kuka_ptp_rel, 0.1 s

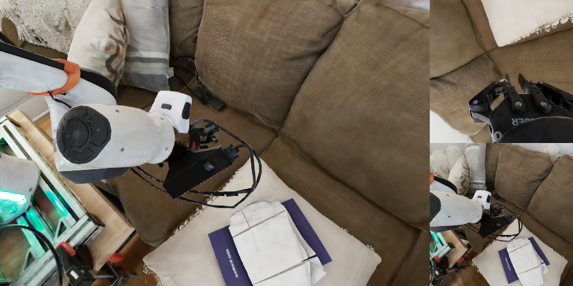R joints -93 45 37 -147 -20 198 -111, 396 -297 264, 53 4 -85, -76 47 -45, 28. Camera 231 -527 741, 31 39 -86, 64 -76 -11

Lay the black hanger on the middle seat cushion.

PTP_REL {A1 2.80, A2 1.89, A3 0.69, A4 1.47, A5 2.29, A6 -0.51, A7 0.16}
GRIP(27.6)
